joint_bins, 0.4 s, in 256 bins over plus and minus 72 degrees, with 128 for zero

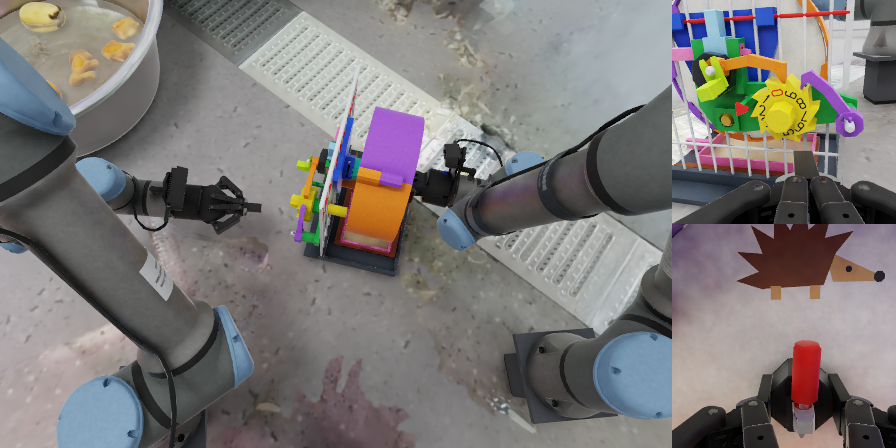R joints -56 -123 -132 -104 -128 -145, 431 -50 203, 31 95 1, 78 -24 -57, 39. L joints -60 -126 -126 -96 37 -190, 383 203 165, -10 -99 -14, -99 11 -3, 1. Camera 43 84 973, 34 -6 -94, -8 -100 3

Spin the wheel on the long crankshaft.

128 127 128 128 128 199 1 128 128 128 128 128 128 0
